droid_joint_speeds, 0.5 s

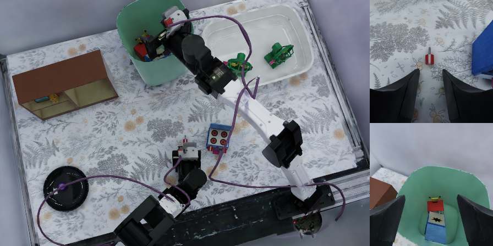R joints 30 129 129 -6 4 4, 586 25 333, 90 43 -10, 43 -90 -5, 91. L joints -61 108 31 47 -42 -20, 278 22 23, 90 -24 -36, -26 -97 0, 38. Camera 57 88 1387, 22 -6 -97, -27 -96 0

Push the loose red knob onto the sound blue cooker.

[0.00, 0.00, 0.00, 0.00, 0.00, 0.00, 0.00, 0.05, 0.08, 0.06, 0.04, 0.04, 0.03, 0.60]
